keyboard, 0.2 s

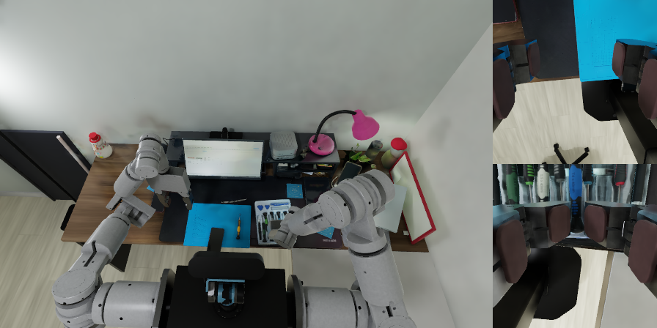R 173 1299 467, -1 98 18, 100 0 4, 18. L -294 1127 551, 0 100 0, 99 0 -16, 92. Camera 1334, 1 82 57, 100 -1 0

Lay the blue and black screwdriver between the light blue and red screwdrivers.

R> x1 L> z3
